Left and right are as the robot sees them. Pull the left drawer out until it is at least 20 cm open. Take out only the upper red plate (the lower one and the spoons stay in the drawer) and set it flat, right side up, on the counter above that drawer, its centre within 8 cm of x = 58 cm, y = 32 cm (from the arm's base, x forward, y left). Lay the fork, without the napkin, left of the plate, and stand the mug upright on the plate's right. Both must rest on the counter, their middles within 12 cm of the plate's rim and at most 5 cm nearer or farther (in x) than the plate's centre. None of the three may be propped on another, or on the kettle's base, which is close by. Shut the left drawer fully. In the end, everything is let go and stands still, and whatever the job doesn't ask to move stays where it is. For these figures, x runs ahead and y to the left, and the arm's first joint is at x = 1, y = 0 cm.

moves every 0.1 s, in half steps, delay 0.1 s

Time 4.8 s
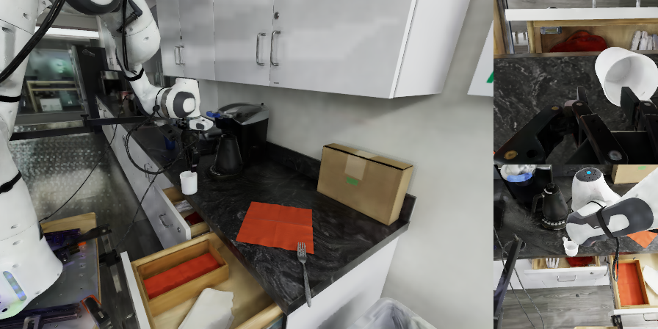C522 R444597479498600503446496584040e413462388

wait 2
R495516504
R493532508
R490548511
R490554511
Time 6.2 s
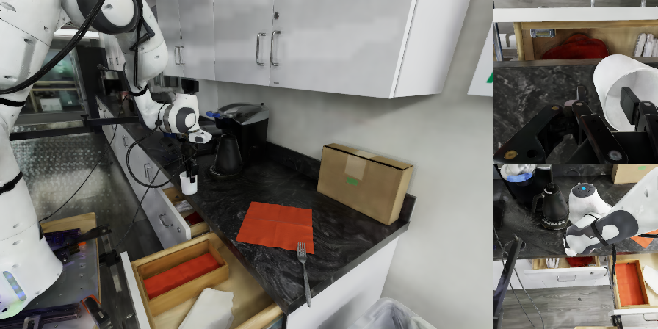C522 R442611481498600503446496584040e417469395

R502514504
R501508502
hold
hold
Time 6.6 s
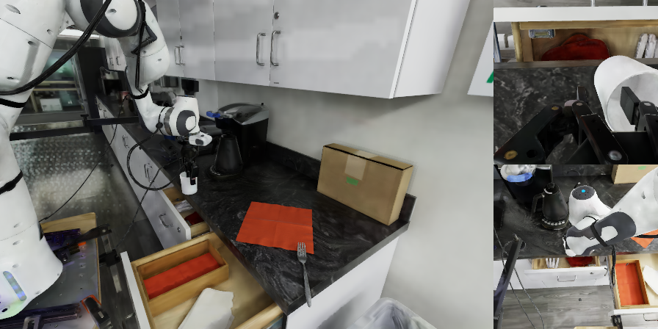C522 R442613482498600503446496584040e418470396

hold
R501498502501502502460
R501498502501502502460
R500498500501502502463
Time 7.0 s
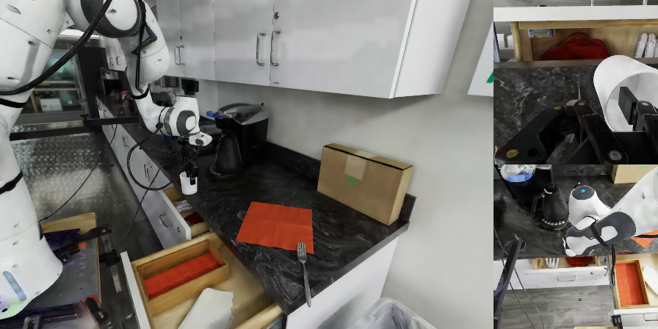C522 R442613482498600503446496584027e418470396

R499500498501500502473
R499500498501500502483
R499500498501500502492
R498500496500500500494
